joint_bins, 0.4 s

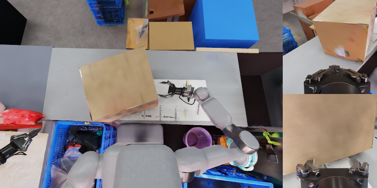R joints -24 19 -32 95 56 11 -49, 443 -138 59, 22 92 -31, 97 -23 1, 86. L joints -2 60 47 -101 -77 -12 82, 162 496 310, 65 -50 -57, -68 -72 -15, 0. Camera 154 -24 1081, 24 1 -97, -1 -100 -1

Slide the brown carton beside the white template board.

127 121 128 122 129 130 125 254 128 128 128 128 128 128 128 0
